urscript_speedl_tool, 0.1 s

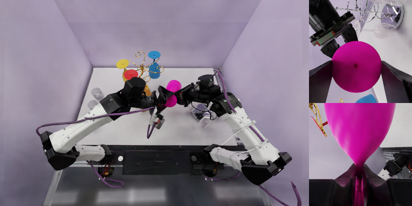R 80 527 354, -66 55 51, 26 81 -53, 12. L 61 505 313, 93 37 6, -33 88 -35, 75. Camera 858, 0 86 51, 100 0 0

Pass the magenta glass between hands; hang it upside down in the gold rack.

speedl(in_tool([0.038, -0.001, -0.088, 0.01, 0.04, -0.01]), a=5) # right
rq_move(187) # right
speedl(in_tool([0.000, 0.000, 0.000, 0.00, 0.00, 0.00]), a=5) # left
rq_move(79) # left
